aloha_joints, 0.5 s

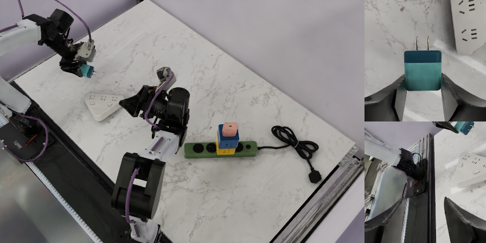R joints 28 89 52 27 -67 32, 239 12 234, -11 99 -5, 75 5 -66, 50. L joints 17 74 53 -52 30 76, 265 326 110, 38 -42 -82, -86 -48 -16, 42. Camera -149 -602 1175, 40 40 -83, 71 -70 0
[0.293, 1.292, 0.926, -0.908, 0.531, 1.326, 0.48, 0.485, 1.556, 0.913, 0.464, -1.169, 0.556, 0.59]

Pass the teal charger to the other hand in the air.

[-0.372, 0.828, 0.951, -1.087, 0.148, 1.259, 0.00, 0.715, 1.886, 0.990, 0.918, -1.157, 0.826, 0.58]
